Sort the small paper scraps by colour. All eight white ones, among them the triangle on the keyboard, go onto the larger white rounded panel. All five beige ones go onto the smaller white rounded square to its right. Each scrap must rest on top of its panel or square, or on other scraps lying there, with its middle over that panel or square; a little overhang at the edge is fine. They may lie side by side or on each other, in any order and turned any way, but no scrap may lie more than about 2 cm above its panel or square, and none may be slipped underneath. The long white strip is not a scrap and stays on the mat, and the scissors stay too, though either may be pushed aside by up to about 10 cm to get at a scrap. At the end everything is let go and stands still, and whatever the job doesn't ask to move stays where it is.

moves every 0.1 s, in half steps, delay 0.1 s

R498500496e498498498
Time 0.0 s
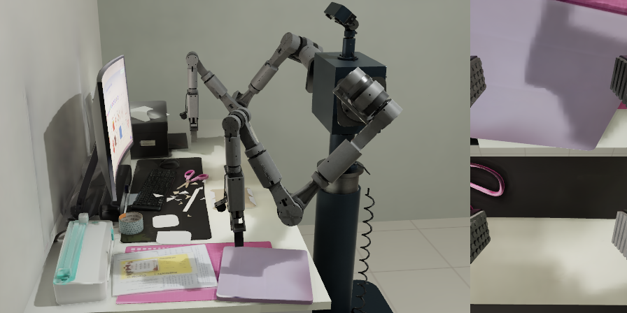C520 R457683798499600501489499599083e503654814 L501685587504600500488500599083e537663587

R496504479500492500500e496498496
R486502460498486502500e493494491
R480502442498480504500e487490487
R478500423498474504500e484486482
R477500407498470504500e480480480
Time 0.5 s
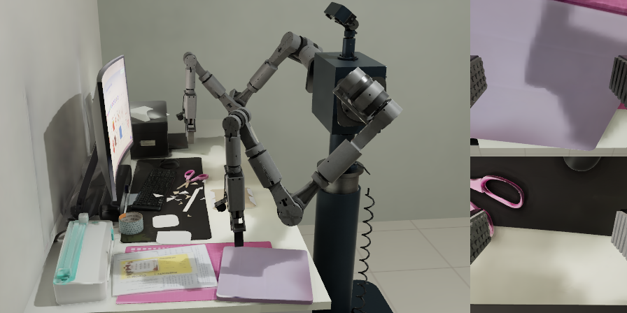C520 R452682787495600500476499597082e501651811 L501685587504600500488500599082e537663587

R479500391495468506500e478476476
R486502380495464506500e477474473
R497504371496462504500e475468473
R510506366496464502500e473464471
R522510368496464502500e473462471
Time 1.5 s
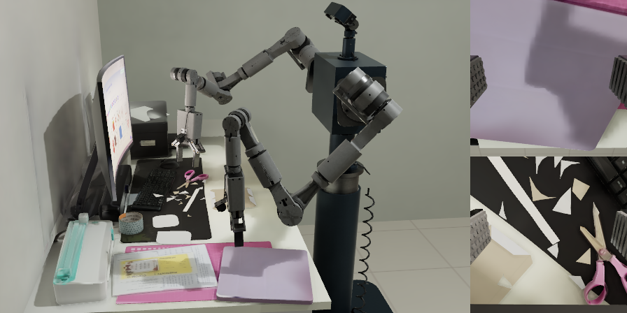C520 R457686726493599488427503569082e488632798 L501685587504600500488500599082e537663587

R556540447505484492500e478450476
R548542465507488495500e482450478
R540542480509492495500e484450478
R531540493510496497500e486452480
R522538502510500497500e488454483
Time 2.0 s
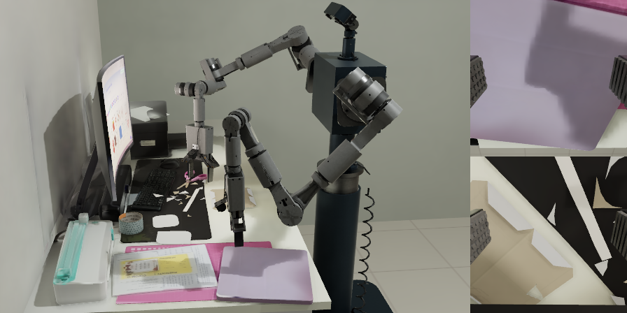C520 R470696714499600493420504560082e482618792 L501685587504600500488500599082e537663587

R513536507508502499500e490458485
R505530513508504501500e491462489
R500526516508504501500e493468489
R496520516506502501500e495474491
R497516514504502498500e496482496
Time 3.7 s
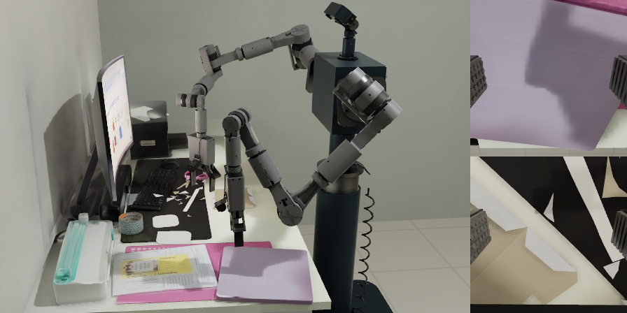C520 R470704717499600499422500563074e480606788 L501685587504600500488500599082e537663587

R502506500500498500460
R502506500500498500461
R500504500500498500481
R500504500500498500495
R500506500
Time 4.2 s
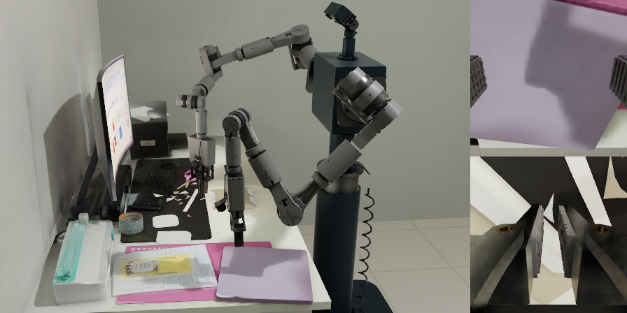C520 R471705717499600499421500561012e480607788 L501685587504600500488500599082e537663587

R502506500500498500500
R502506502
R502504502500496500500
R502504500
R500506500
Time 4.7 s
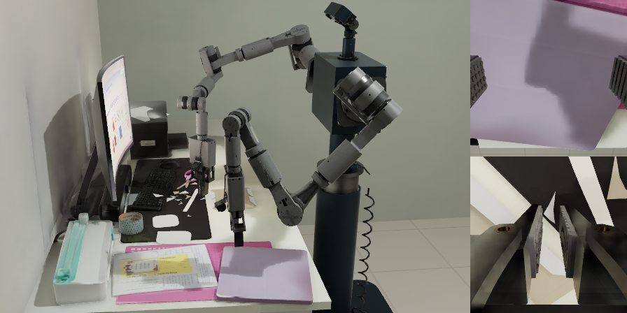C520 R471706717499600499420500559013e480608788 L501685587504600500488500599082e537663587

R500506500
R502504500500496500500
R500504500
R500506502
R502504500
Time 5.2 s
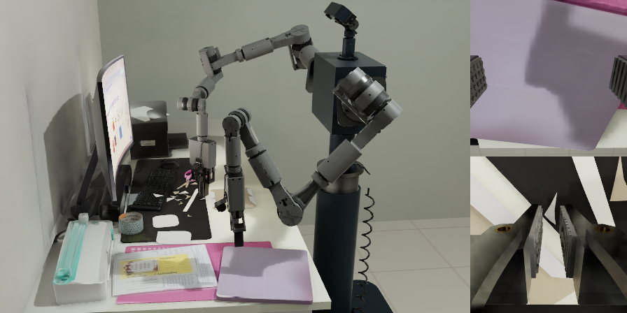C520 R471707717499600499418500558013e480608788 L501685587504600500488500599082e537663587

hold
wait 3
R500502500500500500505
R500504500500502500505
R500506500
R500506500500502500500
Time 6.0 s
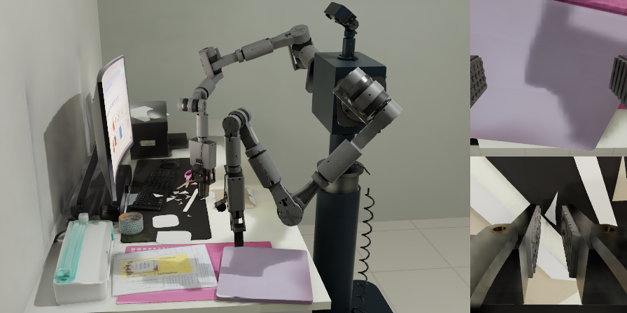C520 R471708717499600499419500558016e480609788 L501685587504600500488500599082e537663587

R500506500
R500504500500504500500
R502504500
R500506500500504500500
R500506500
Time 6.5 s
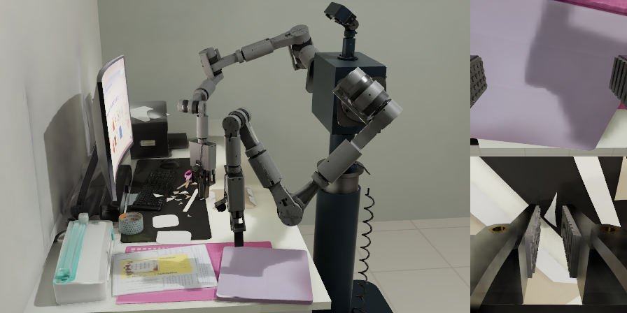C520 R471710717499600499421500561016e480609788 L501685587504600500488500599082e537663587

hold
R500502500
R500504500
R500506500
R500506500
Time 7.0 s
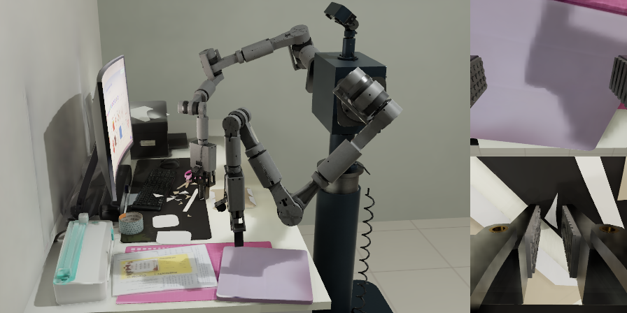C520 R471710717499600499421500561016e480610788 L501685587504600500488500599082e537663587

R500504500
R500504500
R500506500
R500500500
R500500500
R500500500
R500498500
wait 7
R500500500500500500494
R500500500500500500494
R500500500500500500495
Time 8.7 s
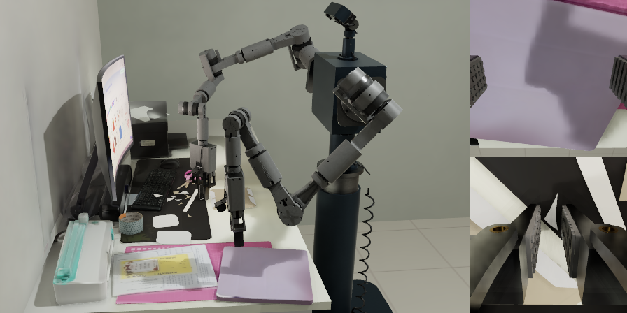C520 R471711717499600499421499561010e481610788 L501685587504600500488500599082e537663587

hold
hold
hold
R500464500
R500428502
R498450498
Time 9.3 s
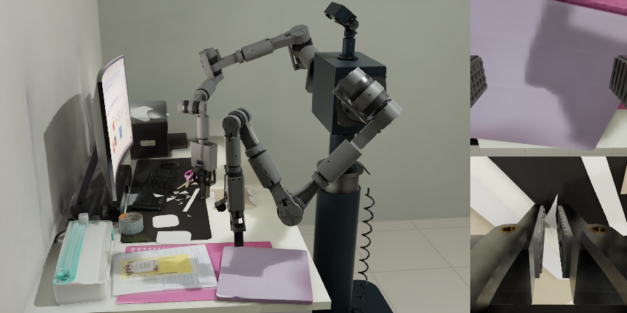C520 R472705717500600499421500561010e480609788 L501685587504600500488500599082e537663587

R496486500
hold
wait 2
R490498481496500502500e503504492
R465494426485496509500e507514471
R436488363474490517500e516526443
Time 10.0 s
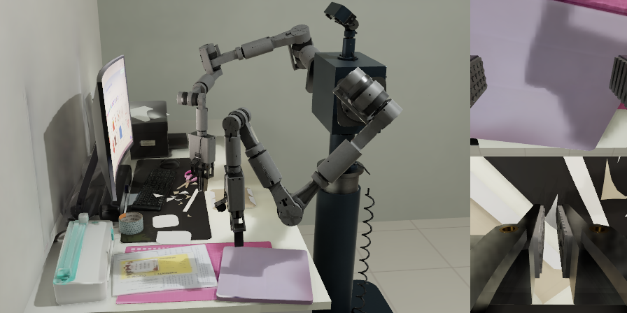C520 R468702711496600495420500560010e481607784 L501685587504600500488500599082e537663587

R420480319465488523500e529538419
R416476302463488526500e540544404
R423482311467488527500e551544395
R443496333475488524500e561540392
R470518366484488520500e567534396
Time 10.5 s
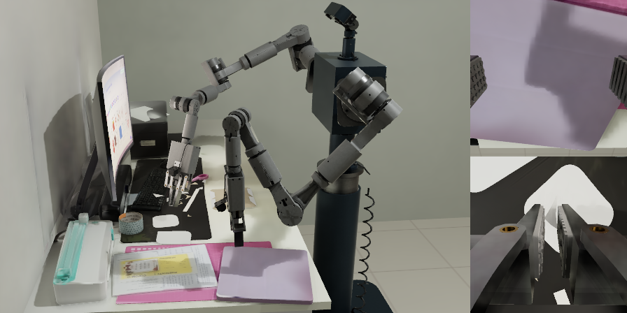C520 R445697663474590465414495550010e491616763 L501685587504600500488500599082e537663587

R503536396492486515500e568528408
R524548426499486510500e564520424
R536546447499488506500e550514443
R529532469502492502500e532508467
R513514489e516502484
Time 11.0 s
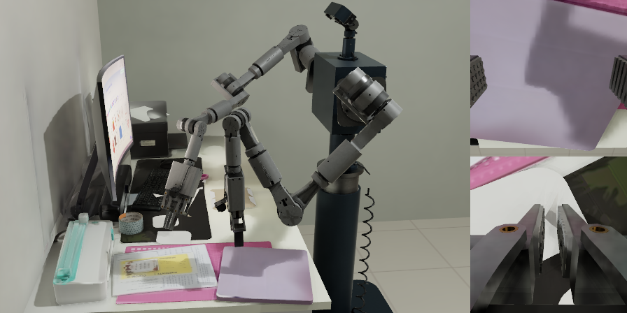C520 R448706645470586459409487540010e504622746 L501685587504600500488500599082e537663587

R506502497
hold
hold
hold
hold
R498500500500500500511
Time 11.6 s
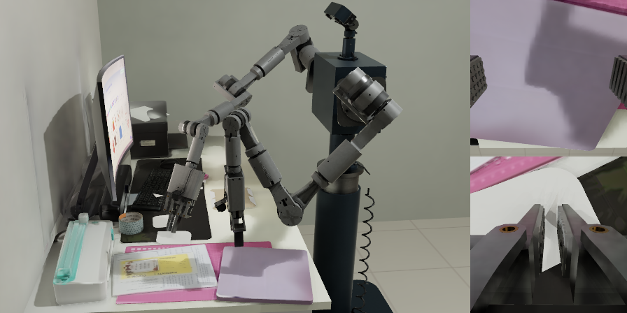C520 R449706644470586459409488540010e505622744 L501685587504600500488500599082e537663587

R500498500500500500511
R500464500500500500509
R500430500
R496418500
R496418500
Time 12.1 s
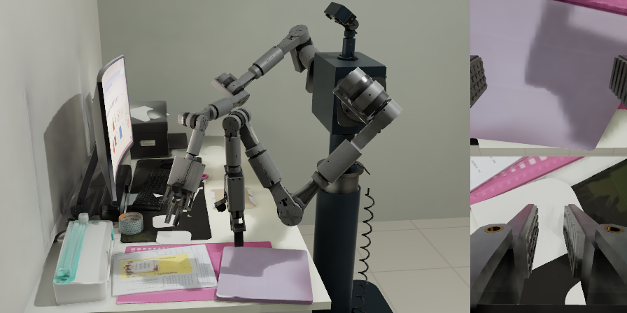C520 R450696645471587459409488540019e503620746 L501685587504600500488500599082e537663587

R496450500
R496484498e489486505
Re494490503
hold
hold
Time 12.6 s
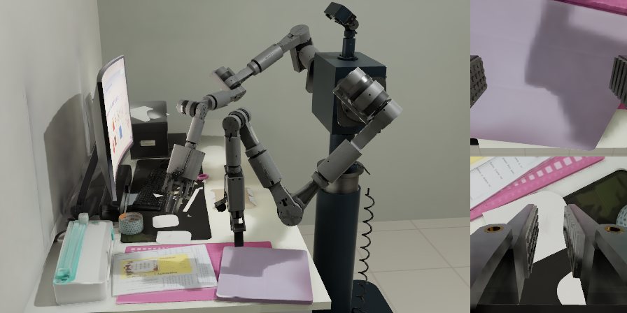C520 R449690645471587460409488540019e500617747 L501685587504600500488500599082e537663587

hold
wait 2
R499506512502500500500e495502510
R500520542510494497500e484498520
R499540584521488492500e470488535
R497550624529486489500e461480548
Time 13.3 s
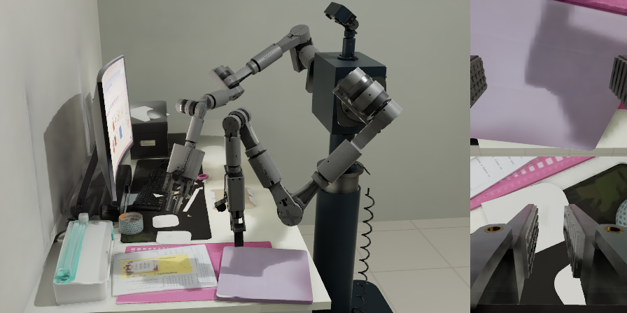C520 R450692650474589462407488536019e498616750 L501685587504600500488500599082e537663587

R496554656536486486500e456474556
R496548673538486482500e458470560
R500536675536488482500e460468560
R501524661530492481500e466470559
R503514631524494484500e475476546
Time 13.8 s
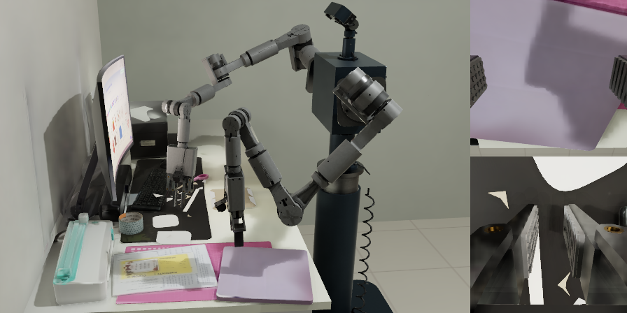C520 R452706695495600493402496520019e487610765 L501685587504600500488500599082e537663587

R502506581515496490500e485484529
R499502532506498497500e495494512
R500500504
hold
hold
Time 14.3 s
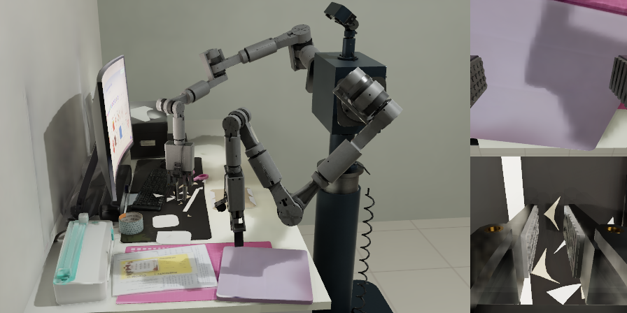C520 R452707706499600500402499518019e485607770 L501685587504600500488500599082e537663587

hold
R498502500
R500504502
R500504502
R500504500500502500500
R500506500
R500506500
R500506500
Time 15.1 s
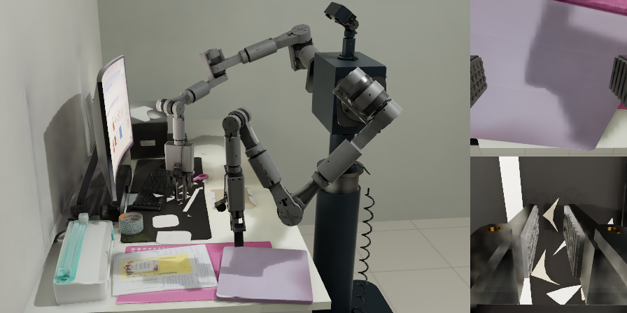C520 R452707706499600500402499519019e485607770 L501685587504600500488500599082e537663587

R500506500
R500506502
R500504500500502500500
R500506500
R498506500
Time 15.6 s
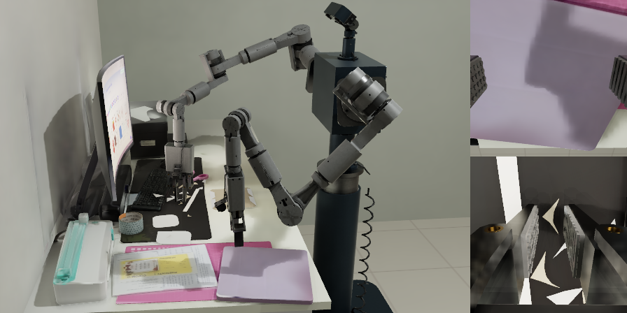C520 R451709706499600500402499520019e485608770 L501685587504600500488500599082e537663587

R500506500
R500506500
R500506502
R500504502
R500504500
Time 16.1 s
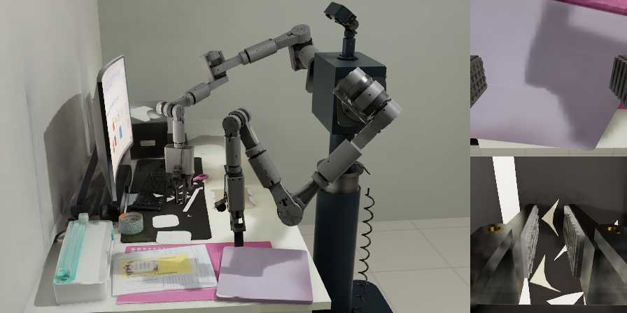C520 R451710706499600500402499520019e485609769 L501685587504600500488500599082e537663587

R500506500
R500506500
R500504500
R500504500
R500506500
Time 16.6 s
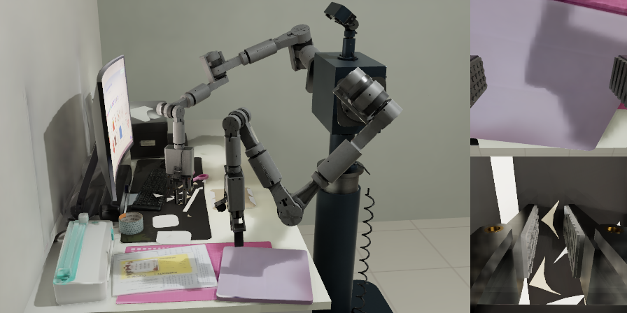C520 R451711706499600500402499520019e485609769 L501685587504600500488500599082e537663587

R500506500
R500500500
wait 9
R500500500500500500494
R500500500500500500494
R500502502500500500495
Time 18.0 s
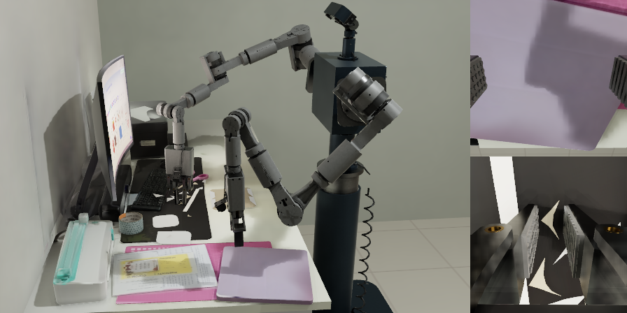C520 R451711706499600500402499520016e485609769 L501685587504600500488500599082e537663587

hold
hold
hold
R500452500
R500404500
R494432497
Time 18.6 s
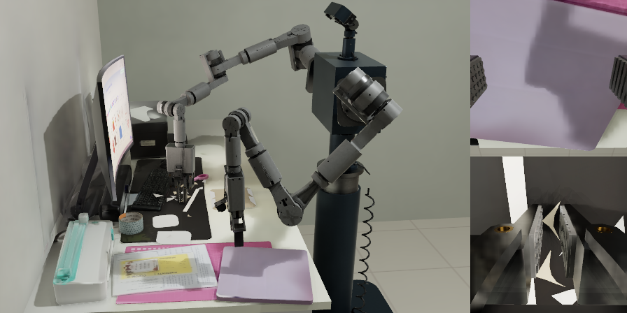C520 R452703706499600500402499520013e485607770 L501685587504600500488500599082e537663587

R494480499
hold
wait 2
R496504483498504504500e503506492
R486514440489516509500e515522473
R479526393478528514500e527540453
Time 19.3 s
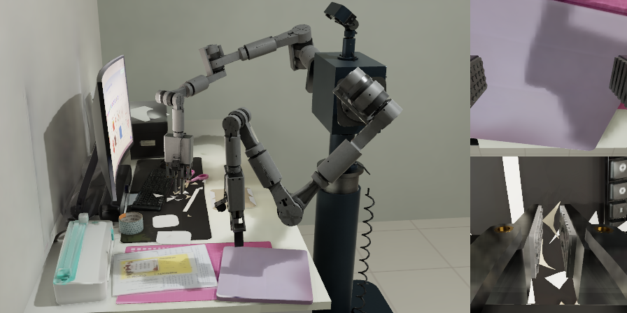C520 R449700702495600497403496525013e485606768 L501685587504600500488500599082e537663587

R481532371472536515500e538550442
R491532376472536513500e542550440
R501528398477532508500e542542448
R507520436486520503500e530526463
R506510477496508500500e512510485
